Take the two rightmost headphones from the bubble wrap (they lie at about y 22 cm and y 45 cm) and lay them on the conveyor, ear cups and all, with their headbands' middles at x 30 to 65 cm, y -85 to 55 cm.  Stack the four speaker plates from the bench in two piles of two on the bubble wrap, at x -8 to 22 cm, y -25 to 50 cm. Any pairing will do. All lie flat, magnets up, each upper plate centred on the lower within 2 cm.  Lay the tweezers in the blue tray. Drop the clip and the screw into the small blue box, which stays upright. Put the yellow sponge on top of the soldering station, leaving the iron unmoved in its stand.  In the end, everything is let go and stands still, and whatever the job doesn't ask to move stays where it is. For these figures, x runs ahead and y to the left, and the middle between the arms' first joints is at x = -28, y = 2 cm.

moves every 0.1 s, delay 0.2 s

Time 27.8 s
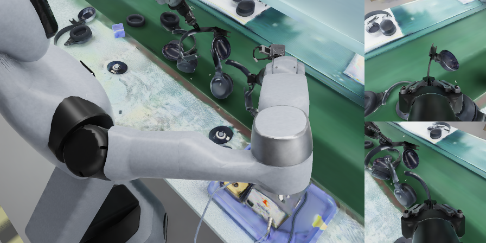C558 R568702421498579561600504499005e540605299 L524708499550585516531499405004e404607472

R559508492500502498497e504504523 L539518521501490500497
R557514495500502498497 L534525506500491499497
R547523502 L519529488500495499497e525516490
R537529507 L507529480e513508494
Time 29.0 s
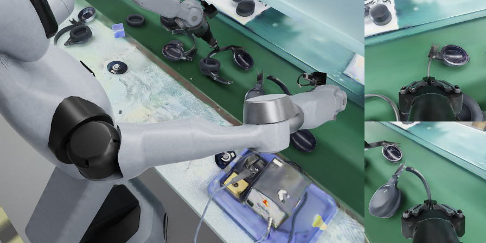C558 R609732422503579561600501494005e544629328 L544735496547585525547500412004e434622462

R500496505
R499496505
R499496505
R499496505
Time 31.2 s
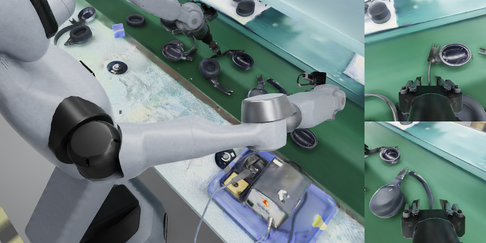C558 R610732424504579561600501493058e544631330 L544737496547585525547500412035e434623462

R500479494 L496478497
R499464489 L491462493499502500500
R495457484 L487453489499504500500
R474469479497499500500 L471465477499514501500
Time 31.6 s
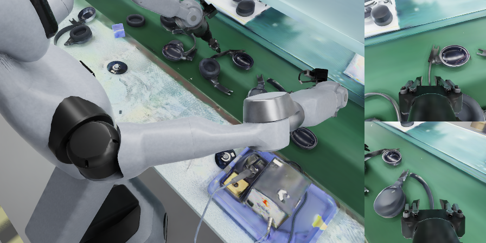C558 R610727423504579561600501493058e544626326 L543732496546585525547501412035e431619463

R454485473494498500500 L456483464498524503500
R437502472493497502500 L441503459498528506500
R435508473493497502500 L442507458499529506500
R435511472492497502500 L442509457499530505500e471474499
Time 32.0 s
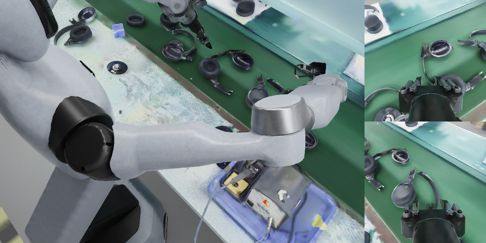C558 R599716413505583556600499493058e543612312 L529720486549586513523501403035e418605467

R436510472492497502500 L442508458499530505500e476475497
R436510473492497501500 L440508461500530506500
R436510472492497501500e491482484 L442507460501529505500
R436510472493497502500e490479490 L443507460501529505500
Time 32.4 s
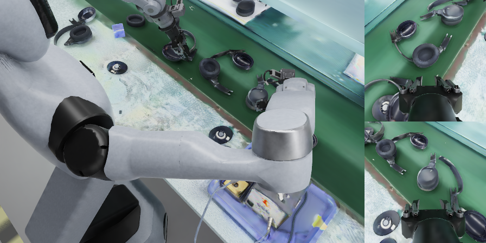C558 R574720402502589546600500496058e540605299 L506723470543590491478501402035e405596468

R438510470492497501500 L442508458501530505500
R437511470491498501500 L443508460502530504500
R437510472492498501500e492481502 L442507458502530504500
R437510472493497501500e492476511 L442506458502529504500
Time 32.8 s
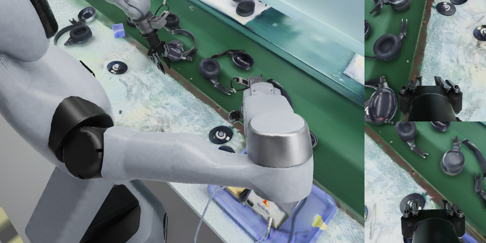C558 R550725390501594535600500498058e536599294 L483727454530593478437501422035e398590466

R438510469492497500500 L442507458503529503500e488490495
R439510469492498501500 L443507458503530503500e490491495
R439509471492497501500e495481528 L444506457502529502500
R449508476493497501500e494478537 L453505464502524502500
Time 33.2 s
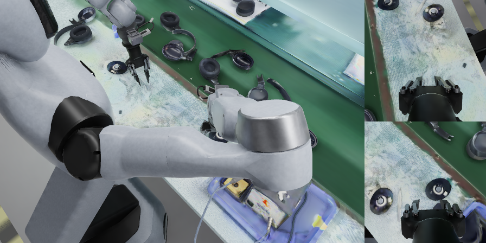C558 R526729379500597525600500500058e534592297 L459730439514595473410501457035e395585464

R459507478494498500500 L460504469502520502500
R474505487496499500500 L475502480501513501500
R482503493498499501500e496491520 L485500487500507501500
R490501497499499500500e494489519 L491500493501505500500
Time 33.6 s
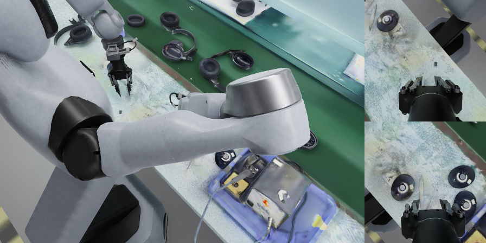C558 R508732370499599516600500502058e532586307 L441732427503597474401501489035e394582462

R491501494 L491500492500504500500
R494501497 L494500495
R497501499e499498504 L498500497
hold
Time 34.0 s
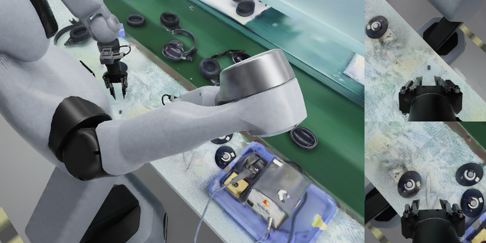C558 R503732368499599514600500504058e531584312 L437733424501597474400500496035e394581461

hold
hold
hold
hold
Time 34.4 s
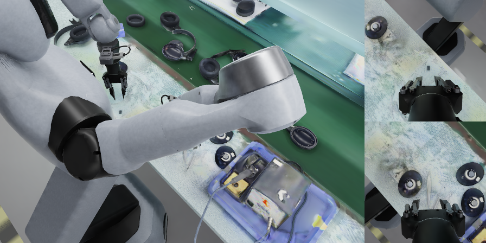C558 R503732368499599514600500504058e531584313 L437733424501597474400500496035e394581461

hold
hold
R500504504500500500473 L500504496500500500493
R500509508500500500473 L500508491500500500493
R501513513500500500481 L498512485500501500495
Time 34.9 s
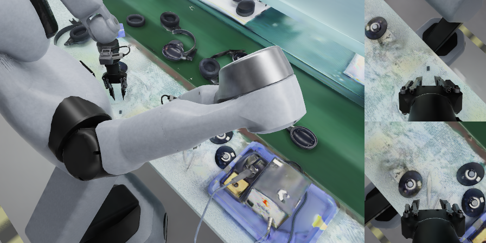C558 R502733368499599514600501504054e531584314 L437733423501597474400500496034e395581462

R500516515500500500494 L498514483
R501516512e504511525 L498516485
R500516508e504511521 L499516490
R501514504 L499514495
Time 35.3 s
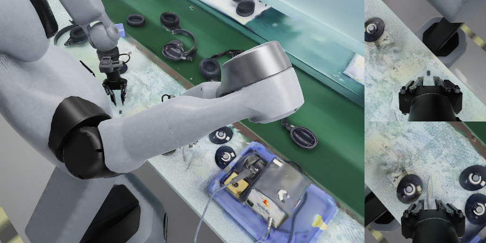C558 R502738372498599514600501503031e533588321 L437738419502597475400501496028e400585463

R501513502 L500513500
R501509502 L501510501
R500506501 L501507501
R501503502 L501503502
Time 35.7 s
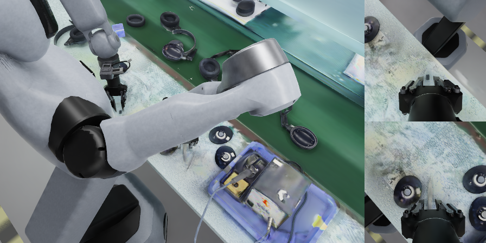C558 R502744374498599514600501503031e535592327 L436743416501597474400500497028e404590465

R501502501 L501501502
R501502501 L501501502
R501502501 L501501501
R501502501
R501502501
R501502501
R501502501
R501502500
R501502500
R501502501
R501502501
R501502500
R501502500500500500471 L501500501500499500472
R501502501500500500471 L501500501500499500472
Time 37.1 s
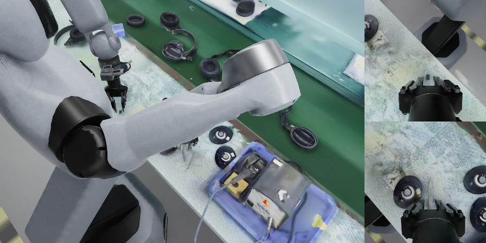C558 R502744374498599514600501503030e535593327 L436744416501597474400500497028e405591466

R503500500500500499481 L500500500500500500483
R502500500500500499490 L500500500500500500493
R502500500500500499490 L500500500500500500493
R502500500500500499490 L500500500500500500493
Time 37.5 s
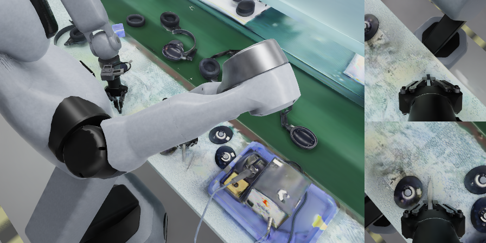C558 R502744374498599514600501503012e535593327 L437744417501597474400500496008e405591466

hold
hold
hold
hold
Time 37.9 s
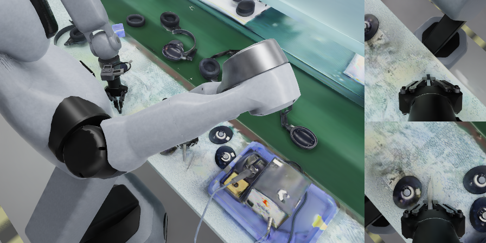C558 R502744374499599514600501503012e535592327 L437744417501597474400500496008e404591465

R501488500 L500493500
R501477500 L500486500
R513464500500503502490 L500476503500499500493
R525458498500505503490 L498471507500497500493
R544457500501508502490 L497473521500494500493
R553459498501509503490e474468466 L495477532500491500493
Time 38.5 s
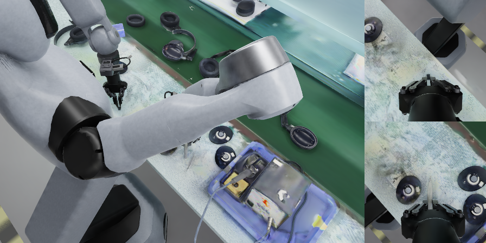C558 R505734373497599513600503501012e531584319 L437738418501597475400500495008e399586464

R559460498502510503490e472469477 L496483543500488499493
R561460496501510501490 L496487547500487499493
R561464490501511502490 L495490549501486500493
R560467486502511503490e485487489 L495491549501486500493
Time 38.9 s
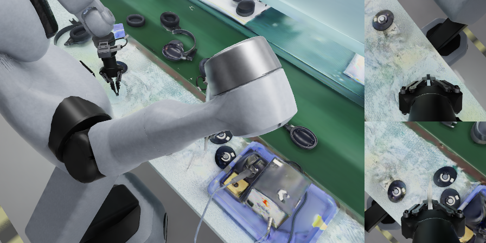C558 R524717371493599514599509490012e522573305 L435729431505596474402500482008e385579461

R560476476502511503490e487488497 L494492549501487500493e472503498
R562482468501511502490 L494493550501487500493e474505499
R557491460501511503490 L496494549500486499493
R554496457501510503490e504504500 L495496550500487499493
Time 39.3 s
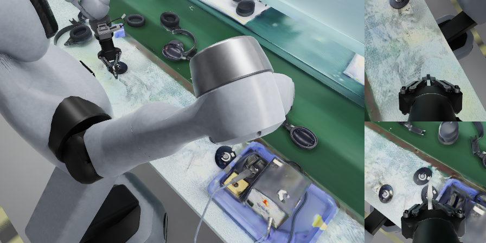C558 R547706363490598517596514476012e516568300 L432726450509597476407500464008e374579460

R552499455501511503490e506504509 L493498550501487500493
R553500452500510503490 L493498550501487500493
R552501452501510503490 L494498549500487500493
R552501453502511503490e518519504 L493499549500487500493
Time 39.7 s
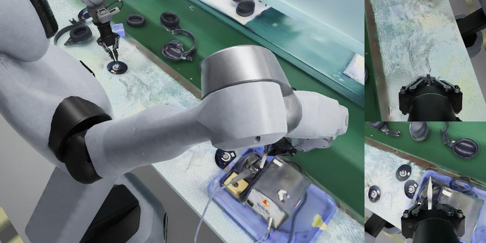C558 R567704346487597521591520463012e519571299 L431724469514597478415500447008e368582460

R552500453502510503490e520522509 L493500550501487500493
R553500450500510502490 L492500549501487500492
R553501451501510502490 L492500549500487500492
R552502452502510502490 L494499549500487500492
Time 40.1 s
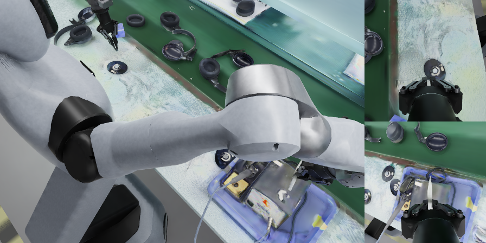C558 R587704328485595526583527452012e527580299 L428724489517597481426500432008e367586463

R543518461501508501490 L494499550501487500492
R534532470501506501490 L494499550501487500492
R515542488501504501490 L493500549501487500492
R504546496 L493500549501487500492
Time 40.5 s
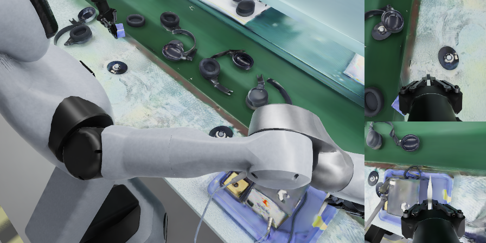C558 R605708311485594530576531443012e536597296 L426724508521597484440500420008e369591466

R495546506 L493505544500488500492
R493548504 L494510540501489500492
R493542503 L494514531501491500492
R494535503 L496514524500492500492
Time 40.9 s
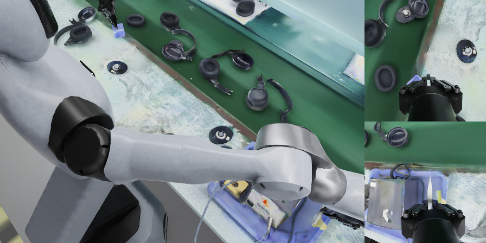C558 R607727310486594531575531441012e541611297 L424725526523597489456500410008e372598470

R496524504 L497513518500494500492
R496518503 L498511514500496500492
R498508503 L500506507
R499503501 L500502502
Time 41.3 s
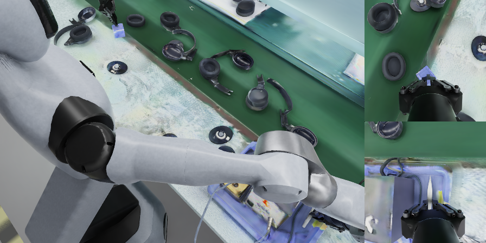C558 R605740311485594531574531441012e543618298 L422731535524597491465500406008e376605473

hold
hold
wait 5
R500499501500500500516 L501499500500500500540
R500499500500500500516 L501499500500500500540
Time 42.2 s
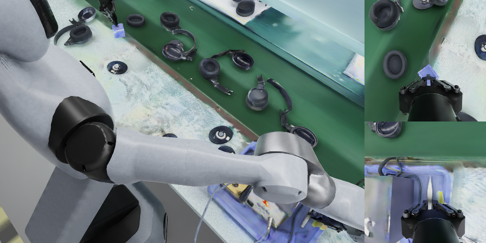C558 R604741311485594531574531441012e543619299 L422732537524597492466500406008e377607474

R500500500500500500513 L500500500500500500540
L500500500500500500540
L500500500500500500540
L500500500500500500529
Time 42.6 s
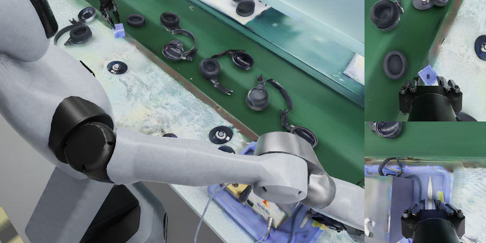C558 R604741311485594531574531441026e543619299 L422731537524597492466500406054e377607474

L500500500500500500514
hold
hold
hold
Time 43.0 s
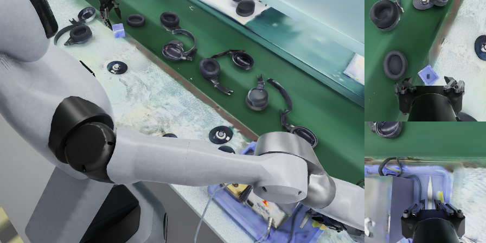C558 R604741311485594531574531441026e543619299 L422731537524597492466500406089e377607473

hold
L500494499
L500488499
R501490499 L498486491
R502480498 L497489482
R505464495 L498497470499500499500
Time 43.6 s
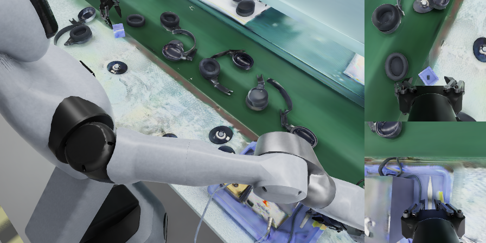C558 R604741311485594531574531441026e543618298 L423728536525597492466501406089e375604473

R506454493 L498504462
R508446493 L496509455498500498500
R507444493 L498508453
R496446504498494500500 L497508453498500498500
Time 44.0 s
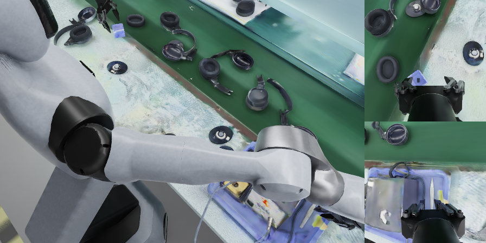C558 R606725310485594531574531441026e540610297 L422727525526596492467501406089e367598469

R485450514496489500500 L499507453
R468470533494483500500 L497508454499501499500
R455490541491479500500 L498508453498501498500
R446500546491477501500 L498508456
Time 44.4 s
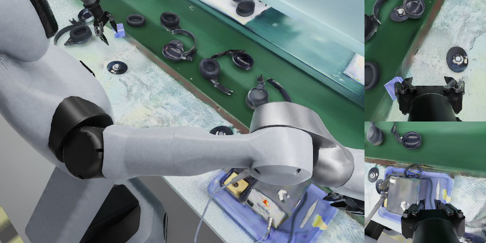C558 R603705313482595525581528448026e536595300 L421730507529595491467501406089e358595465

R446501545491477500500 L497508459
R446502546491477499500 L498506465499500499500e485499492
R447501547491477498500 L498505470e487501494
R447501546492476497500 L498504478499500499500
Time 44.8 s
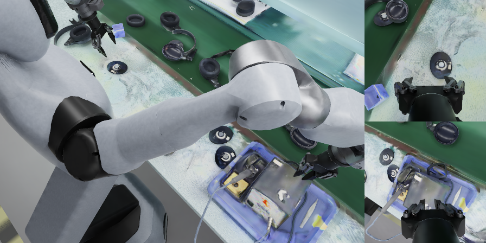C558 R584704331479598504594522473026e527579315 L421733491531595490467501406089e352593461

R447501545492476497500 L499503484
R447501544492476496500e468481541 L498503489
R448502543492475495500 L499502491
R446511525492472494500 L498502495
